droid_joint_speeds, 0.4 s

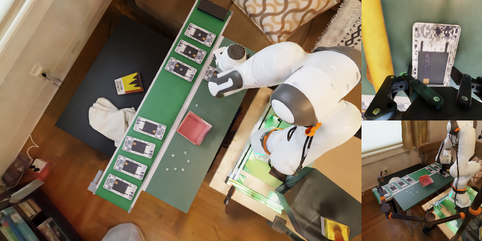R joints -16 19 -6 -151 15 171 -46, 374 -182 293, 0 0 -100, -13 99 0, 80. Camera 374 217 1407, 5 -8 -100, -85 -52 0

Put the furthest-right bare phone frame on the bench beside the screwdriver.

[0.00, -0.02, 0.00, 0.00, -0.01, -0.01, -0.01, 0.00]
